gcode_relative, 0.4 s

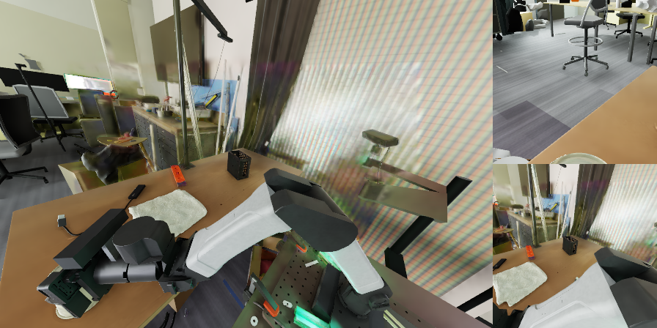R 470 443 65, 72 69 -13, 69 -72 0, 61. Camera 139 353 438, 56 -71 -43, -75 -65 12

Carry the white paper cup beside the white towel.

G91 G1 X0.3 Y-0.5 Z0.8 A0.1 B-0.1 C-0.3 S54.8
